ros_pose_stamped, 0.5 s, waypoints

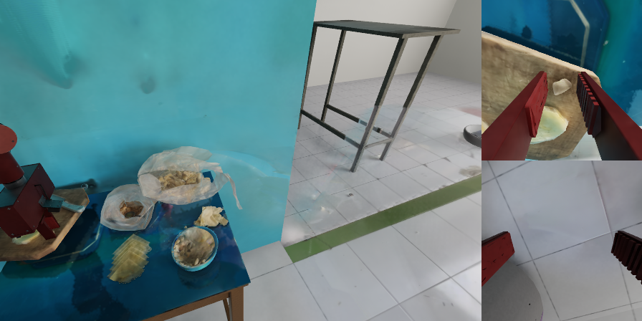R 374 -379 -426, 23 3 -97, 1 -100 -3, 92. L 713 504 74, 0 -1 -100, -94 -34 1, 26. Base. Camera 322 1 567, 82 0 -58, 0 -100 -1
right_pose: {position: {x: 0.3745, y: -0.3789, z: -0.4262}, orientation: {x: -0.993, y: -0.002, z: -0.117, w: 0.016}}
right_gripper: {position: 0.0920}
left_pose: {position: {x: 0.7133, y: 0.5039, z: 0.0738}, orientation: {x: 0.817, y: -0.576, z: 0.001, w: 0.004}}
left_gripper: {position: 0.0264}
base: {forward: 0.0000, left: 0.0000, turn_left: 0.000}

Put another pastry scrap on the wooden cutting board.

right_pose: {position: {x: 0.3746, y: -0.3788, z: -0.4262}, orientation: {x: -0.993, y: -0.002, z: -0.117, w: 0.016}}
left_pose: {position: {x: 0.7078, y: 0.4905, z: 0.1235}, orientation: {x: 0.853, y: -0.522, z: 0.005, w: 0.020}}
left_gripper: {position: 0.0217}
